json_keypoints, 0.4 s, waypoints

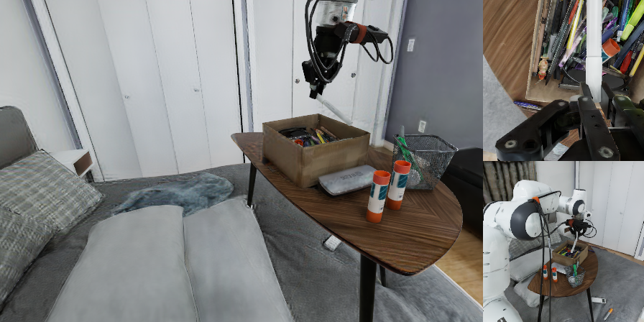R 662 49 192, 12 12 -99, -26 96 8, 15. Camera 34 463 335, 87 -25 -42, -31 -95 -6
{"arm": {"points": [647.8, 34.8, 310.5, 666.7, 32.0, 190.7, 657.7, 66.1, 193.7]}}

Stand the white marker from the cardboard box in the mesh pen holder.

{"arm": {"points": [515.2, -49.3, 359.5, 572.3, -14.1, 259.5, 563.9, 3.8, 263.0]}}
